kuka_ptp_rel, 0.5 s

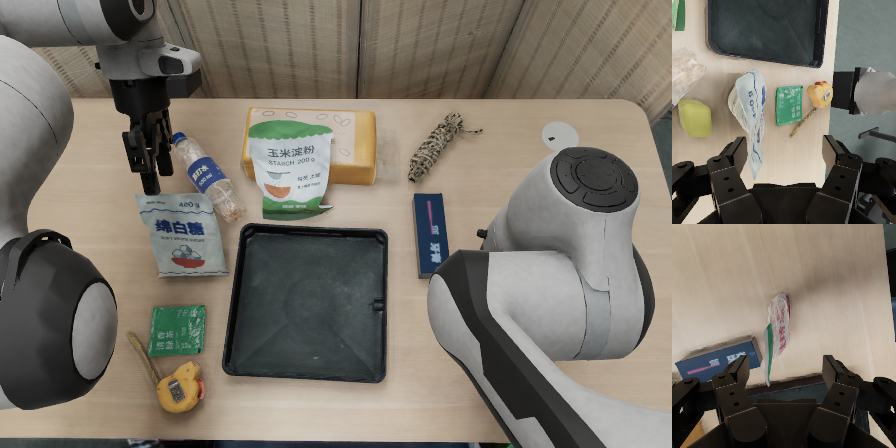R joints 0 -14 6 -149 2 136 62, 424 -205 206, 1 0 -100, -98 20 -1, 66. L joints 2 38 3 -73 -2 73 44, 557 292 221, -62 -6 -78, -77 -9 63, 66. Camera 216 -9 884, 39 3 -92, 7 -100 0

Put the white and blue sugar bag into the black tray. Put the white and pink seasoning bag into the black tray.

R: PTP_REL {A1 -0.27, A2 1.94, A3 0.06, A4 0.78, A5 -0.39, A6 1.15, A7 0.19}
L: PTP_REL {A1 0.10, A2 3.03, A3 0.05, A4 2.64, A5 -0.13, A6 0.54, A7 -0.19}
L: GRIP(66.0)
